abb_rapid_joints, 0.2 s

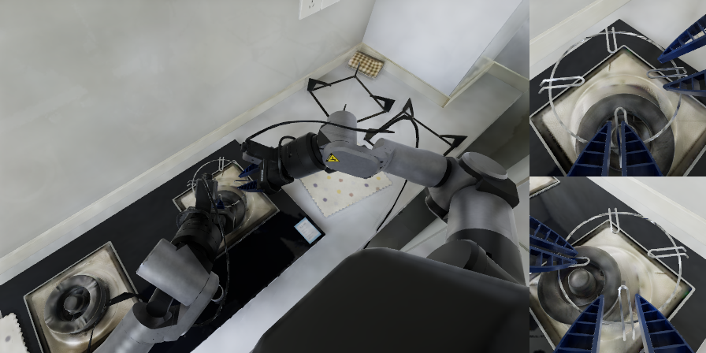R joints -22 -64 13 -116 103 -53 75, 450 -171 94, 51 56 -65, 74 -68 0, 31. L joints -55 33 -50 -114 -150 -67 -125, 446 -80 86, 56 -53 -64, -68 -73 0, 9. Camera 138 11 741, 39 -32 -87, -63 -77 0
T_ROB_R: MoveAbsJ [-22.0,-64.4,12.7,-115.5,102.5,-53.1,75.4], vmax, fine, tool0;
T_ROB_R: g_MoveTo 30.9;
T_ROB_L: MoveAbsJ [-54.7,33.3,-50.0,-113.6,-149.8,-67.2,-125.5], vmax, fine, tool0;
T_ROB_L: g_MoveTo 9.3;

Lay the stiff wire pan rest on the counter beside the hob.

T_ROB_R: MoveAbsJ [-22.1,-63.6,13.5,-114.8,103.2,-52.7,75.0], vmax, fine, tool0;
T_ROB_R: g_MoveTo 31.1;
T_ROB_L: g_MoveTo 0.0;
